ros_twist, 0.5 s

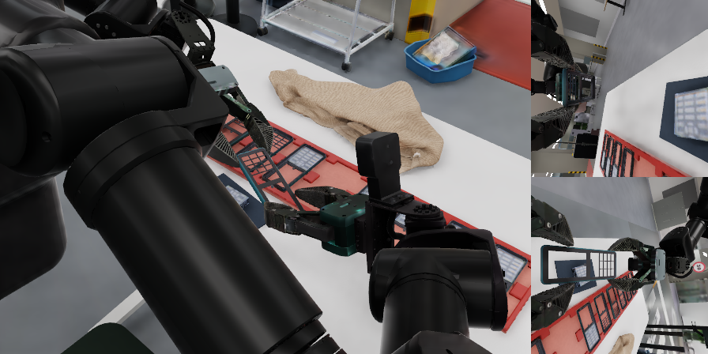R 311 -151 142, 10 93 -36, 97 -18 -19, 57. L 330 -77 167, -23 -90 -37, 97 -17 -19, 54. Camera -182 -559 763, 55 49 -67, 67 -75 0

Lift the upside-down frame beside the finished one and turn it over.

right_twist: {linear: {x: 0.000, y: 0.001, z: 0.001}, angular: {x: -0.11, y: -0.42, z: -0.18}}
right_gripper: {position: 0.082}
left_twist: {linear: {x: -0.003, y: -0.001, z: -0.003}, angular: {x: 0.28, y: 1.08, z: 0.44}}
left_gripper: {position: 0.040}
